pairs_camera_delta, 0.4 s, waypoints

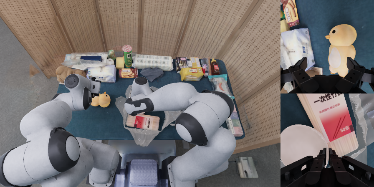R -35 121 1147, -12 58 80, -54 64 -55, 6. L -303 -26 1085, 4 9 99, -15 98 -9, 85. Camera 1160, 2 -46 -89

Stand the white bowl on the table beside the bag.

R: position x=+16 y=-37 z=-113 rotation rx=+0.4 ry=+0.1 rz=-0.1 grip=-6 | L: position x=+0 y=+0 z=+0 grip=+1
